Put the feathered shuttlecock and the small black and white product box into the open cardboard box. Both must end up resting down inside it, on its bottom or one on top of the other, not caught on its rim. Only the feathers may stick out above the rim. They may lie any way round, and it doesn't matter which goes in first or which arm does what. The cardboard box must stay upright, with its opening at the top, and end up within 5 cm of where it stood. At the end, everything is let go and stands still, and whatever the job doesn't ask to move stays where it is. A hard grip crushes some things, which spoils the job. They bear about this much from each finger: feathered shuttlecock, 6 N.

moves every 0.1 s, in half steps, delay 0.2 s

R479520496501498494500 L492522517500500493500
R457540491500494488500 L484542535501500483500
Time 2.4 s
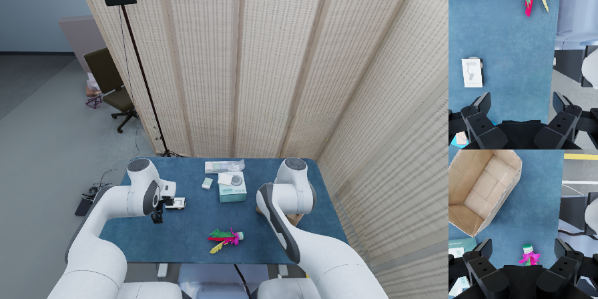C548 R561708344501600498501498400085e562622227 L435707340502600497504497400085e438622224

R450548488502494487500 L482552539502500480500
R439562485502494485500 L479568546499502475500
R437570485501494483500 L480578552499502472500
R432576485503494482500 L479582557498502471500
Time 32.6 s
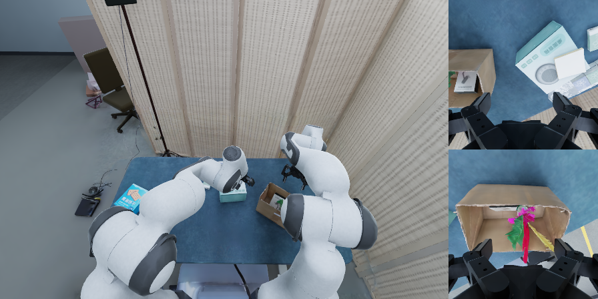C548 R593720382488592462583489446085e567622298 L527714388520594527420500560085e450617280

R503494498
R502496499
hold
hold
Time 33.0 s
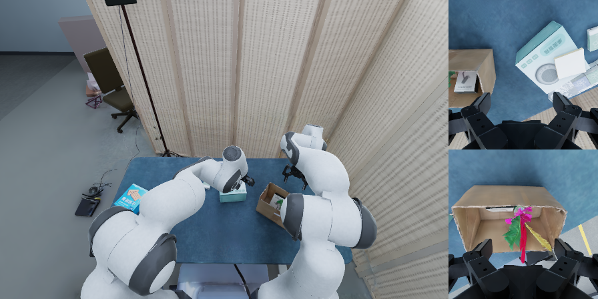C548 R594719382489592462583487445085e567622299 L527714388520594527420500560085e450617280

hold
hold
hold
hold
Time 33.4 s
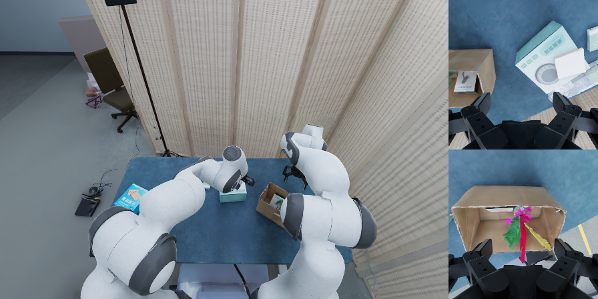C548 R594719382489592462583487445085e567622299 L527714388520594527420500560085e450617280

hold
hold
hold
hold
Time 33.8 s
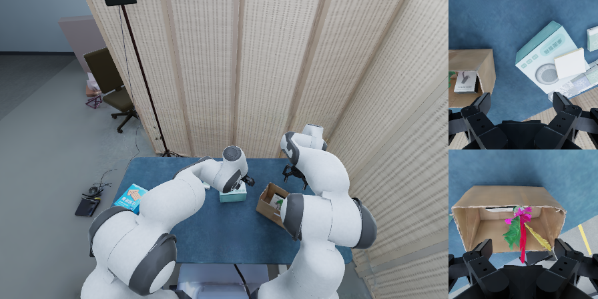C548 R594719382489592462583487445085e567622299 L527714388520594527420500560085e450617280

hold
hold
hold
hold
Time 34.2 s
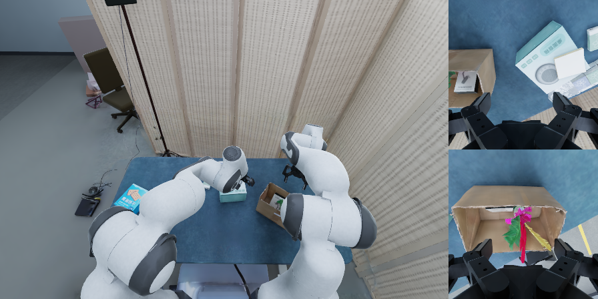C548 R594719382489592462583487445085e567622299 L527714388520594527420500560085e450617280

done
